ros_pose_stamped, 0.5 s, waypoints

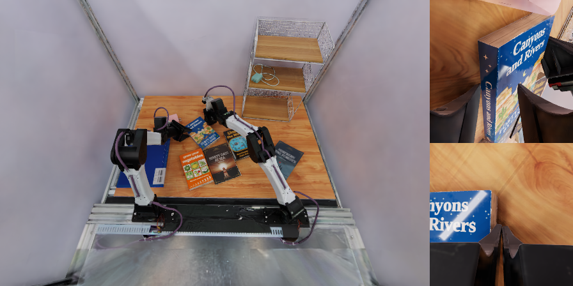R 548 89 19, 52 62 -59, 65 -73 -21, 0. L 453 191 26, 64 -50 -59, 41 -43 80, 38. Camera -114 11 864, 51 2 -86, 2 -100 -1
right_pose: {position: {x: 0.5481, y: 0.0888, z: 0.0193}, orientation: {x: -0.848, y: -0.272, z: -0.382, w: 0.244}}
right_gripper: {position: 0.0000}
left_pose: {position: {x: 0.4534, y: 0.1907, z: 0.0264}, orientation: {x: 0.817, y: 0.356, z: 0.216, w: 0.398}}
left_gripper: {position: 0.0385}

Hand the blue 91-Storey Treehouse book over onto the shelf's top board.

right_pose: {position: {x: 0.5240, y: 0.1032, z: 0.0089}, orientation: {x: -0.861, y: -0.268, z: -0.359, w: 0.240}}
left_pose: {position: {x: 0.4653, y: 0.1796, z: 0.0787}, orientation: {x: 0.756, y: 0.326, z: 0.245, w: 0.511}}
left_gripper: {position: 0.0383}
